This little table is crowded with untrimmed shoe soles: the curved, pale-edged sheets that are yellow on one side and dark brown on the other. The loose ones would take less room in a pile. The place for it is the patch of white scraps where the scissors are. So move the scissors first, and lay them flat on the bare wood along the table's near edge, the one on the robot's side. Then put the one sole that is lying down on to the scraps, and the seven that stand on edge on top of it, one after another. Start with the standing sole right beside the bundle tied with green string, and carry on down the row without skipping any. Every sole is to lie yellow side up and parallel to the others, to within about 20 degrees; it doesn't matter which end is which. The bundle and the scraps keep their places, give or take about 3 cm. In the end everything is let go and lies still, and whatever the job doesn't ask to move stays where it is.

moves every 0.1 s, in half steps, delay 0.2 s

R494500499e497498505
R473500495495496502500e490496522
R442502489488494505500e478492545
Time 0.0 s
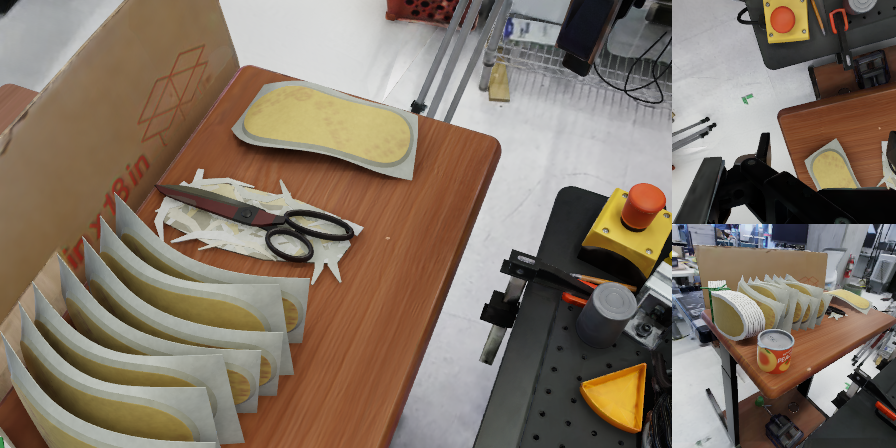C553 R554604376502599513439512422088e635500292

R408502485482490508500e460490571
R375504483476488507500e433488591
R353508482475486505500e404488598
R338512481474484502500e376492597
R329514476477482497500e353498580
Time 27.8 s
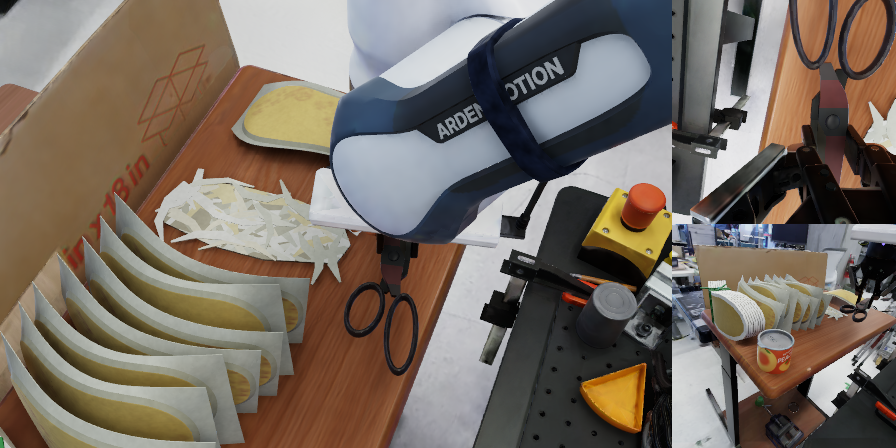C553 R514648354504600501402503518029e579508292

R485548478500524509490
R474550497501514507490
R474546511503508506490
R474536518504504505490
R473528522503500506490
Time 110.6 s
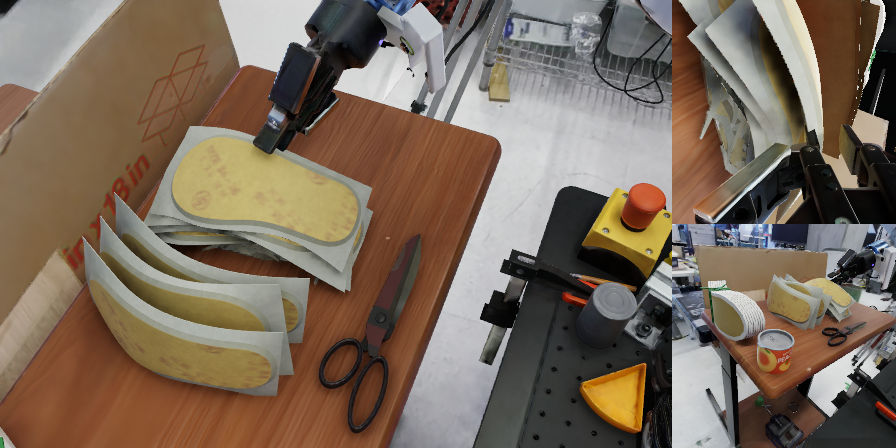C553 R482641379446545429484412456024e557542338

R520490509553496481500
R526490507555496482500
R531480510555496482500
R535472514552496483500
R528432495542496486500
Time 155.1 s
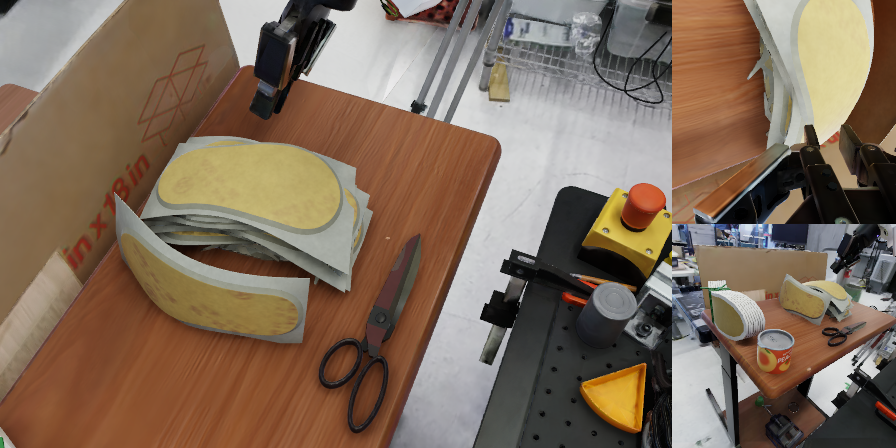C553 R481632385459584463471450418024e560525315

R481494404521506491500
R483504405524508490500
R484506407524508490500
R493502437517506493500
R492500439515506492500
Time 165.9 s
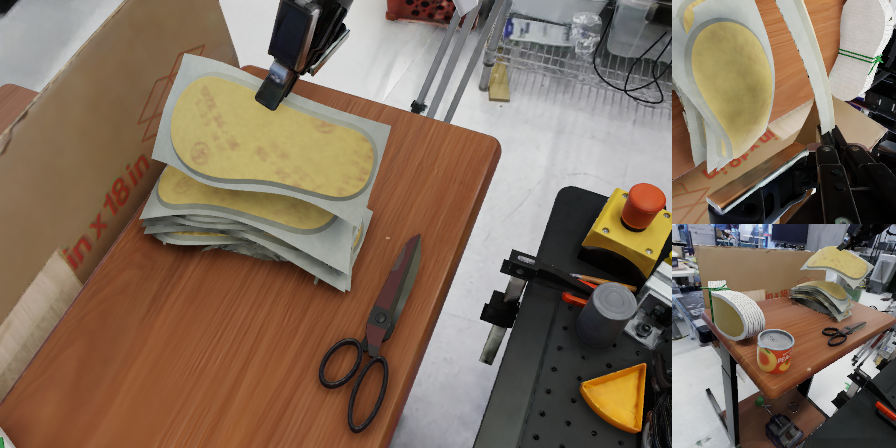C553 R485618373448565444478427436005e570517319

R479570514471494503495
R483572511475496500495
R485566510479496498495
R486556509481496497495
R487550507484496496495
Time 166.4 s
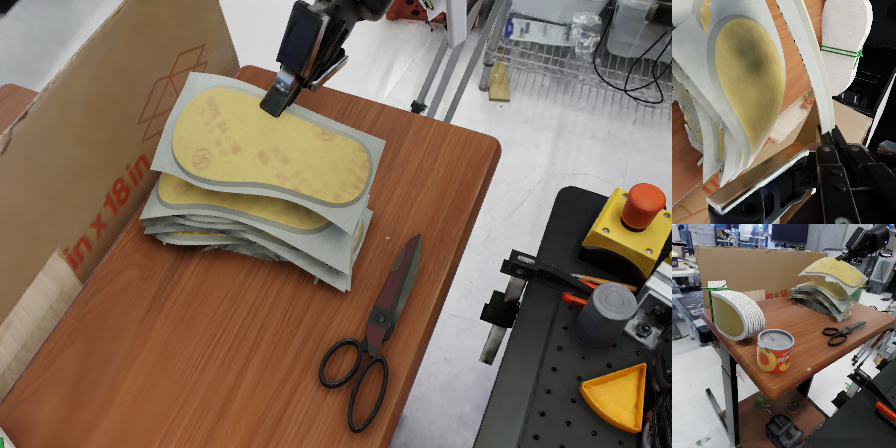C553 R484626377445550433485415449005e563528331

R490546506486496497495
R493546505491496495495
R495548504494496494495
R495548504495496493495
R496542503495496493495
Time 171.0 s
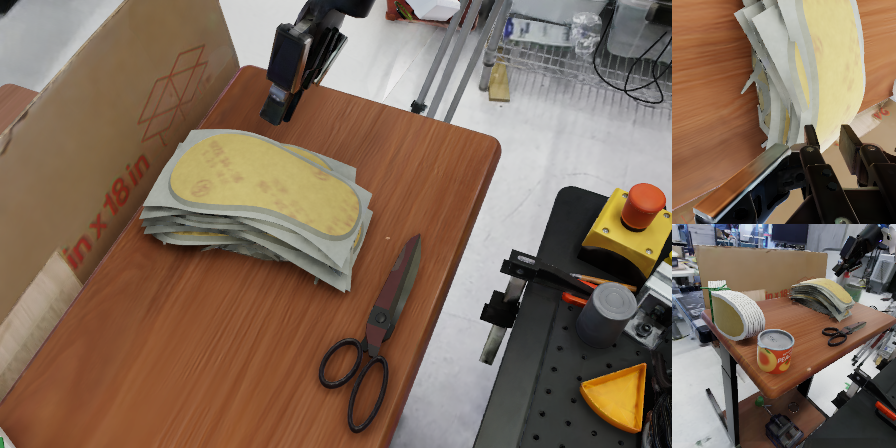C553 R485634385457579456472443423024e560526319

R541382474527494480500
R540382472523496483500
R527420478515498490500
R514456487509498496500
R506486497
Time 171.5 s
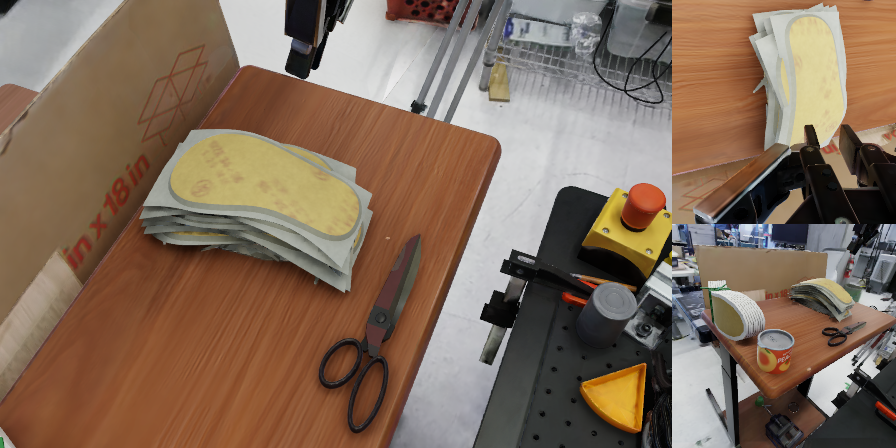C553 R492615382472591471469463412024e570514307

R503502506
R498502508
R495498509507500499500
R493496505
R494496503
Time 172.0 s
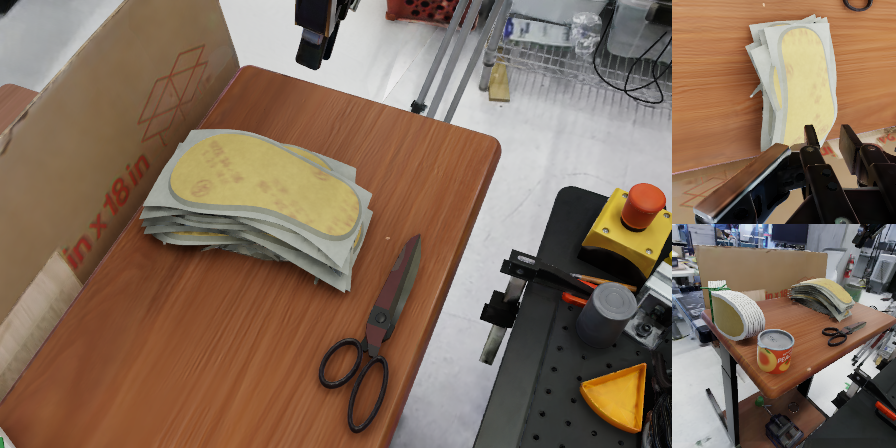C553 R494612381473592472469464412024e575511306

R497496501
hold
hold
hold
hold
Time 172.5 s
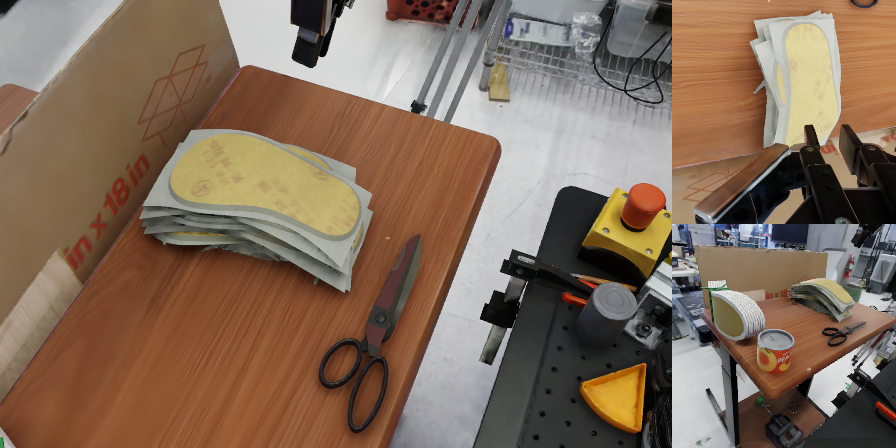C553 R493612381473593474469466411024e575511306

hold
hold
hold
hold
hold
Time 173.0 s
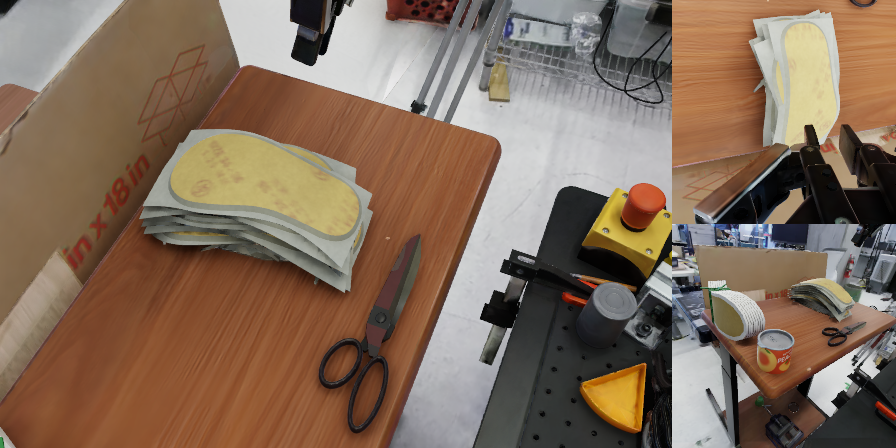C553 R493611381473593474469466411024e575510306

hold
hold
hold
hold
hold
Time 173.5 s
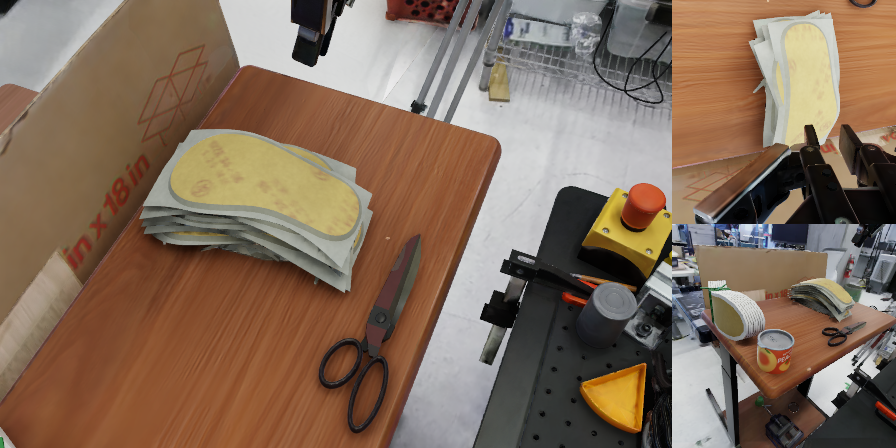C553 R493611381473593474469466411024e575510306

hold
hold
hold
hold
hold
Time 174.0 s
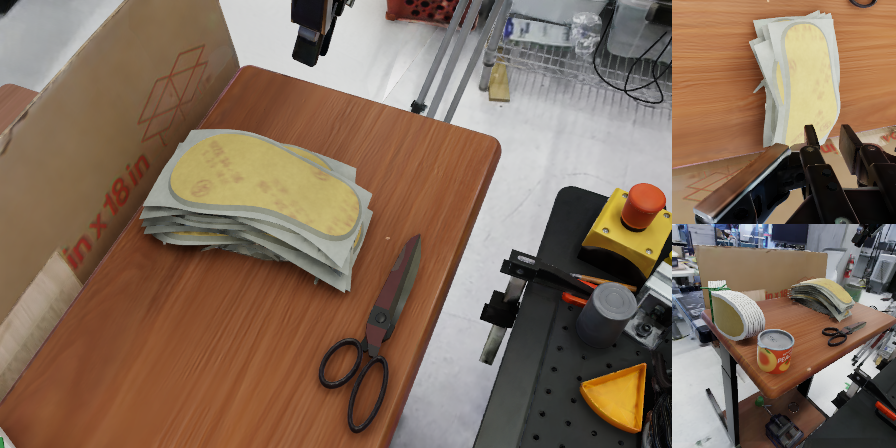C553 R493611381473593474469466411024e575510306

done
